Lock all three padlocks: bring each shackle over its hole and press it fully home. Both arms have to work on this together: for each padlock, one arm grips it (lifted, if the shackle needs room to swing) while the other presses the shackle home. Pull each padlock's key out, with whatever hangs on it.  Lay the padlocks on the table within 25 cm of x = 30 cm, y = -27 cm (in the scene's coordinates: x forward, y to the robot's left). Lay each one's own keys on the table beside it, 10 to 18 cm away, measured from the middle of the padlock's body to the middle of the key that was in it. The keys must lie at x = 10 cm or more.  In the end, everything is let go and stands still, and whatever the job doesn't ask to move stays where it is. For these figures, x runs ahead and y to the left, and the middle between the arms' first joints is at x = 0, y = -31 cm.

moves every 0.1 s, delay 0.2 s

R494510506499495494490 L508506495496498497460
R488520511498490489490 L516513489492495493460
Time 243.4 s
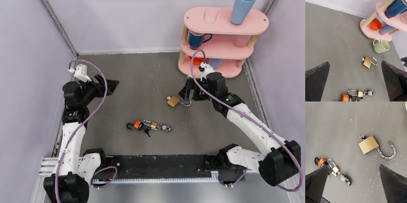C561 R532695367452553569586543527092 L442676371544518588576441474091

R484528517498485484493 L523519484488493490460
R480524519500481483500 L525520482487491489460
R478518518502479483500 L521520485486488488460
R477514519504478483500 L519522486485487488474
R478517518503478483500 L518523487485486488495
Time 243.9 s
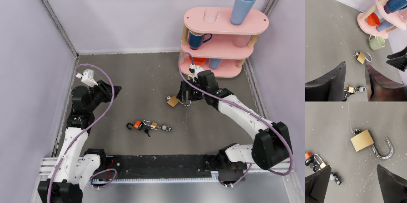C561 R529708371454566559589532533082 L451680366543523587572433482023

R481523516502478482500 L517522487485486488500
R484526514501478481500 L517521487486485488500
R486526513501478481500 L516521488486485488500
R490515510502483486500 L508515493490487491500
R494514507502485488500 L506513495491487491500
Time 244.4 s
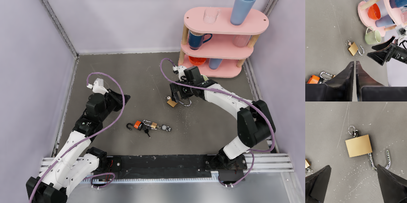C561 R523720376456577546583515554082 L462689359539534586564423501005

R497512505503487488500 L505511496492488492500
R496513507503487488500 L508512494492489493500
R495510506502489490500 L507510495493492494500
R496506505502492492500 L504509497494492495500
R496501505502494494500 L503511498494493496500
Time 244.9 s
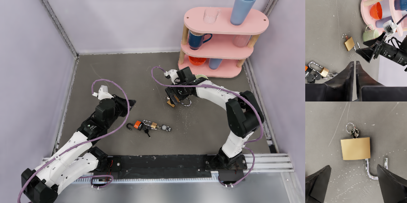C561 R521728378460584537574505567082 L467693355534538586555418515005

R495499505502495496500 L505511497495494497500
R494500505502496496500 L505511496495495497500
R495501504501496496500 L504509497495495497500
R494501503501496496500 L504509497495495497500
R494500504501496496500 L504509496496496498500
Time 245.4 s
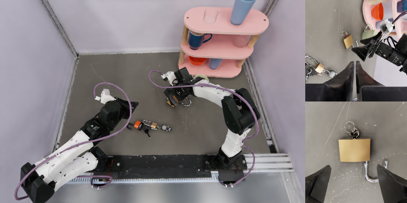C561 R521731378463586535571502570082 L470695354532541585550416522005

R495498504502497497500 L503507497497497499500
R495496504502498497500 L500505499498497499500
R496495504502498498500 L498504500
R496495503502498498500 L498504500
R496495503 L499504500
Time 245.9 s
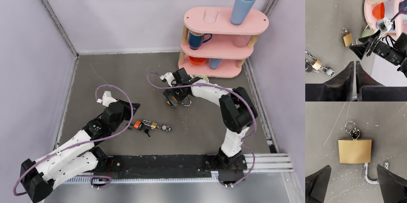C561 R521733378465587533570501572082 L471696352531544585546415527005

R496496503 L499504500
R498498502 L499504500
L500504500
L500502499
hold
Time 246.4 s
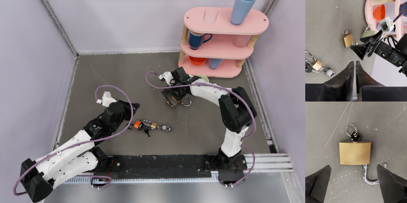C561 R519732379465587534568498573082 L471697353529544585546416528005

hold
hold
hold
R498508503498500499500
R497516505496500498500
R496520506495500498500
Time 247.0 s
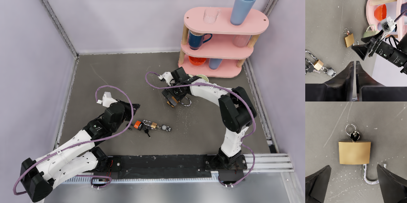C561 R520732379466588534568498573082 L471698352529545585546416529005

R498515503496500498500
R500511501497500499500
R500507501
R500508501498500500500
R500510501
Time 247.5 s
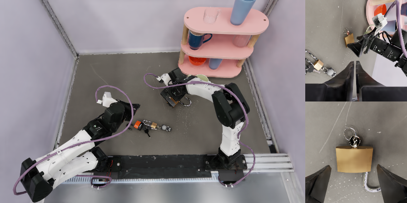C561 R519738380468590530568500573082 L471698352529545585546416529005

R500507501
R499506502499500500500
R499505503
R499505503499500500500
R499505502
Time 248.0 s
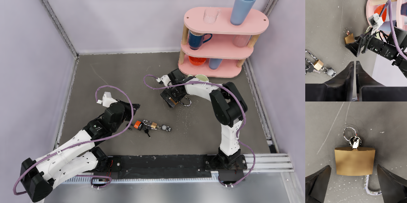C561 R519741380470591527568501573082 L471698352529545585546416529005

R499503503
R499501502
R499500502
R499500502
R499500502
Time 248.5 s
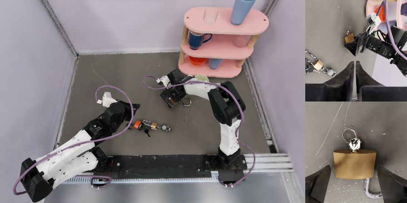C561 R519743380471592526568501573082 L471698352529545585546416529005

R499500502
R499500502
R499500502
R500499502
R500499502
R500499502
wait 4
R500500500499500500460
